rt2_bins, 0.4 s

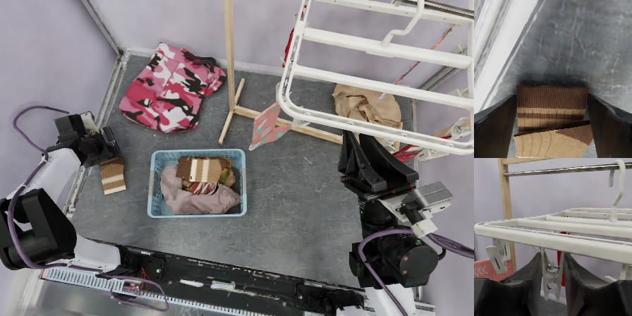R 345 -176 452, 77 37 52, 43 -90 1, 22. L 328 482 17, 35 22 -91, 54 -84 0, 71. Camera 149 0 858, 28 5 -96, 17 -99 0

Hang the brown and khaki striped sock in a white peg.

0 127 129 129 127 127 131 243 126 125 206 136 117 129 84
